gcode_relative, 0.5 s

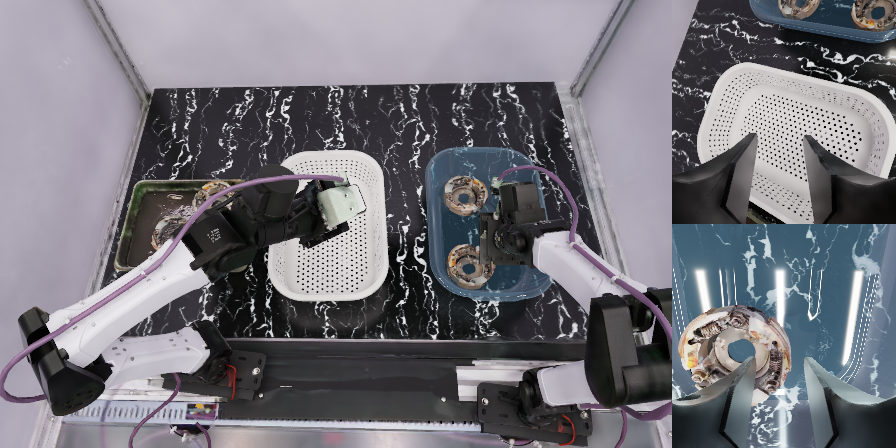R 289 -230 55, 45 8 -89, 13 -99 -2, 41. L 239 86 264, 59 -65 -49, -81 -45 -38, 40. Camera -161 -2 973, 47 10 -88, 13 -99 -4

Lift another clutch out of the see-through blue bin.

T1 G91 G1 X-0.5 Y-0.8 Z-10.8 A0.3 B0.1 C0.0 S41.4
T2 G91 G1 X-0.2 Y0.2 Z-0.5 A0.1 B0.1 C0.0 S40.9
